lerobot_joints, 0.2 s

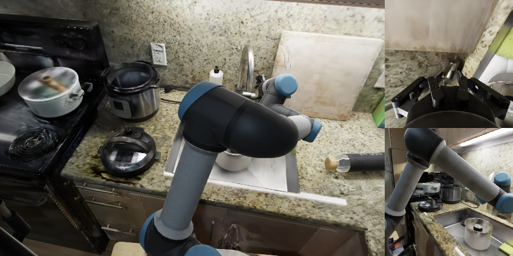R joints -209 -62 96 -160 -57 53, 768 -116 124, 69 24 -68, -64 -22 -73, 39. Camera -195 -13 849, 68 14 -72, 20 -98 -1
{"j1.pos": -208.8, "j2.pos": -62.0, "j3.pos": 95.8, "j4.pos": -159.7, "j5.pos": -57.0, "j6.pos": 53.0, "grip.pos": 46}

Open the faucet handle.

{"j1.pos": -210.1, "j2.pos": -63.3, "j3.pos": 100.8, "j4.pos": -162.6, "j5.pos": -56.5, "j6.pos": 52.0, "grip.pos": 46}
